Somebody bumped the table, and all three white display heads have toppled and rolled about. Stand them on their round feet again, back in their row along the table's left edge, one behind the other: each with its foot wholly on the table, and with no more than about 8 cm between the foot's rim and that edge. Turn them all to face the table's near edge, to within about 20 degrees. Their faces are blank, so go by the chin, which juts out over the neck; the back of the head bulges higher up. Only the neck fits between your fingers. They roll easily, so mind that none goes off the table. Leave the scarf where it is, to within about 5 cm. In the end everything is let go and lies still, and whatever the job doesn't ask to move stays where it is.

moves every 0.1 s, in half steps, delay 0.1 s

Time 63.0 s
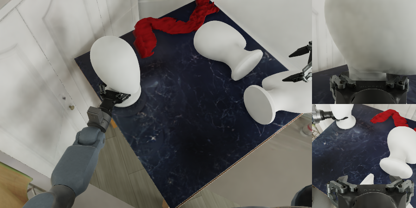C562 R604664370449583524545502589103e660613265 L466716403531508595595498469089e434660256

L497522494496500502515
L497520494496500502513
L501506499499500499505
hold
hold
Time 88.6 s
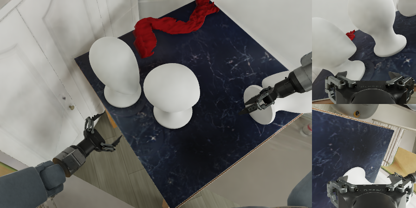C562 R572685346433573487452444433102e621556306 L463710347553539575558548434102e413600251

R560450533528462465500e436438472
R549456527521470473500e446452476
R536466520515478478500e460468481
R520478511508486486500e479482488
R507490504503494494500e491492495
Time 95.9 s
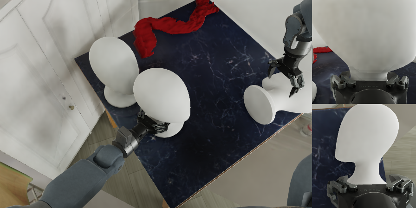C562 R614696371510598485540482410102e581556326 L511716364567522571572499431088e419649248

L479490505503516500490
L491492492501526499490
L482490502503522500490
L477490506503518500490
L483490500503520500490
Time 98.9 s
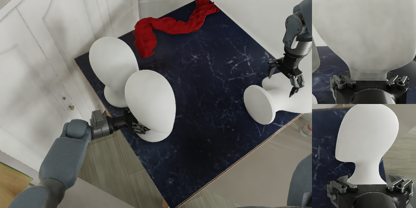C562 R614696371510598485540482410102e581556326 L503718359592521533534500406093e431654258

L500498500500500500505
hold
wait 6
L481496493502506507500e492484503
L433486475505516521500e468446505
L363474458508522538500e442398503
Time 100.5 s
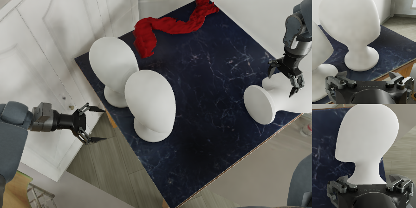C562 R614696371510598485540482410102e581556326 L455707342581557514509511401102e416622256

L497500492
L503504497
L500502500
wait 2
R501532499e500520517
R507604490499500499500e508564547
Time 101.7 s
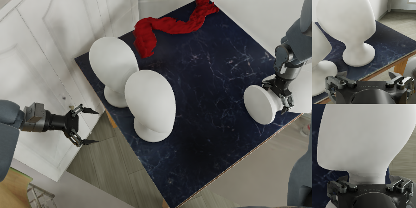C562 R617722366511598483539481410102e584572336 L452706340579559512507511401102e415618255

R500500506
R502500504
R502500504
hold
hold
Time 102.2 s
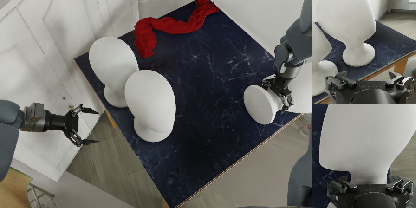C562 R617722367511598484539481410102e584572336 L452706340579559512507511401102e415618255

hold
hold
R500500500500500500460
R500500500500500500460
R500500500500500500460
R500500500499500501460
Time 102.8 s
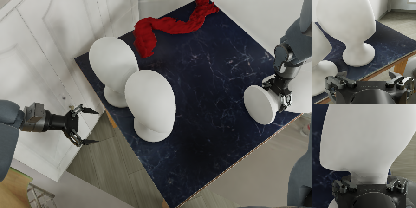C562 R617722367511598484539481410089e583572336 L452706340579559512507511401102e415618255

R500500500499500501460
R500500500500500500460
R496464499510500490490
R490426499519502480490
R479416496522502477490
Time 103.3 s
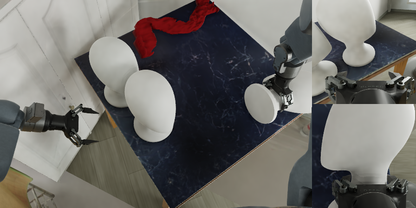C562 R618720368514598487538482409089e582570335 L452706340579559512507511401102e415618255

R477430492522506480490
R486438489521506478490
R486442492522506477490
R481446493524504478490
R480450492524504478490e471460455
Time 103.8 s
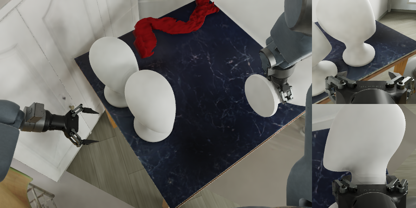C562 R614700368536593509533496406088e563553323 L452706340579559512507511401102e415618255

R483454492522506477490e486466459
R479456493522506480490
R477458498522504480490
R482458496522504477490e492484479
R490476496512502487490e514488491
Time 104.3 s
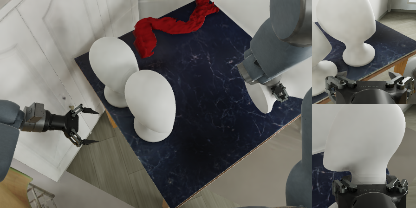C562 R610688368556579525530510405088e554546314 L452706340579559512507511401102e415618255

R491496495
hold
hold
hold
hold
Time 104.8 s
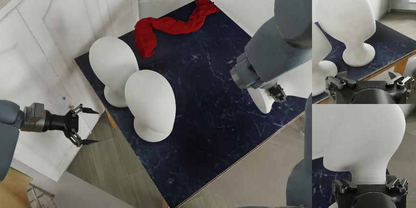C562 R608687367558577528530511405088e556545313 L452706340579559512507511401102e415618255

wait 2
R499500501e501500501
R494504503504504504490e508498500
R486510503509510511490e520496502
R477512503512514517490e533494501
R472516503513518521490e541492501
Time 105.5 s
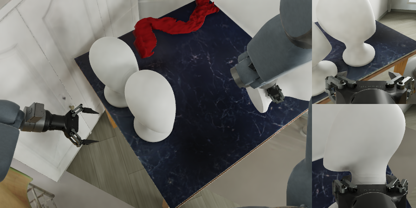C562 R607688368556578528526516405088e558545313 L452706340579559512507511401102e415618255

R465516505515522525490e550492500
R461516506518526528490e557494499
R456512511520530531490e565494499
R455512509521534534490e571496499
R455508509519538535490e576500496
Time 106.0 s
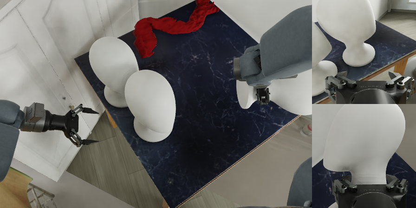C562 R597692369542586529494535407088e573543313 L452706340579559512507511401102e415618255

R455506507518542534490e579504496
R455502504516544532490e583510494
R453500500513544532490e586514491
R453498494511546532490e587518490
R453498488508548532490e585524490
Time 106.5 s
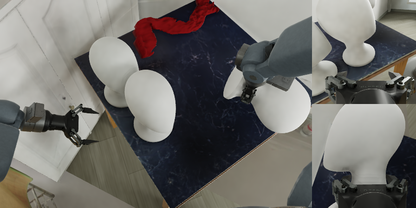C562 R587693369528592528447539425088e594545312 L452706340579559512507511401102e415618255

R452498481502546532490e585528490
R447496471496544530490e582534490
R444494466492542528490e579538490
R438490463489538529490e573542490
R437488459486536529490e568544490
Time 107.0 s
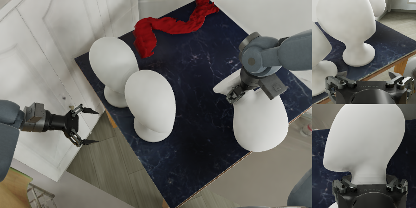C562 R577693362514597518415521452088e613552309 L452706340579559512507511401102e415618255

R435484455484532526490e562546490
R437480453482526524490e555546492
R435476455482522524490e549546492
R438474455481518523490e544544492
R440472456482514522490e538542495
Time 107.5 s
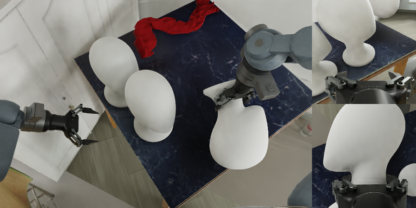C562 R561689347493600498403493479088e629565307 L452706340579559512507511401102e415618255

R447472463485510519490e531538497
R454472467485506516490e525534497
R461476471488504513490e518528498
R471480484493504510490e514520497
R481486490496504507490e508512497
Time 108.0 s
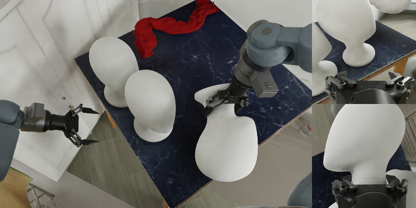C562 R551683338480597485403478488088e636573306 L452706340579559512507511401102e415618255

R489494495e504506498
R494498497
R496498499
R494498500
R494498500
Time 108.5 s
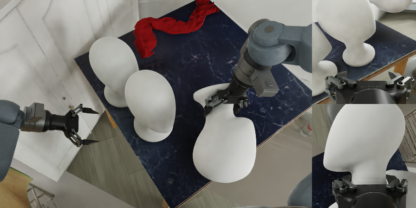C562 R549682337478596484404476490088e637574305 L452706340579559512507511401102e415618255

R494498500
R496500499
hold
R497504497494504503490e504510501
R494516489482518510490e518534501
R492534479465534519490e534570499
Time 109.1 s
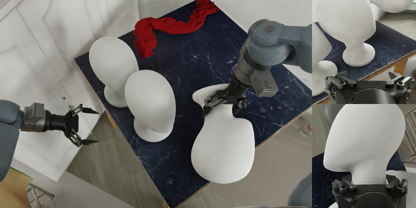C562 R548682336475595481404473494088e638578306 L452706340579559512507511401102e415618255

R482550469448548528490e544606498
R464558460433556533490e542634499
R445562447423556534490e530656501
R427564438416550533490e513666501
R409560430413542533490e492672506
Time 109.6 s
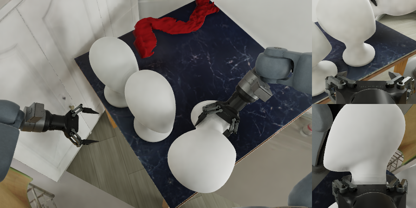C562 R540694325442569457420462547088e647603306 L452706340579559512507511401102e415618255

R401550430416534530490e472662506
R405544428423524523490e459644505
R414534434435514518490e452620507
R431522451452508512490e456588505
R460514470472502506490e470550505
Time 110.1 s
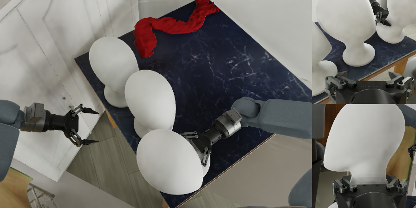C562 R514706305417511446445498584088e639643307 L452706340579559512507511401102e415618255

R483504489492500503490e486520503
hold
hold
hold
hold
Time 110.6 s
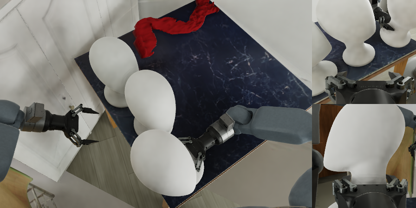C562 R510707303416505446446504584088e636649307 L452706340579559512507511401102e415618255

R500508494
R497514494500498500490
R496520493499496501490
R498516493
R506512503e500518486
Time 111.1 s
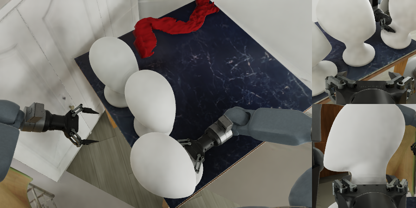C562 R510709301417504445445504583088e635651307 L452706340579559512507511401102e415618255

R511510508e502516483
R509510508
R511512508
R516514510
R513514510
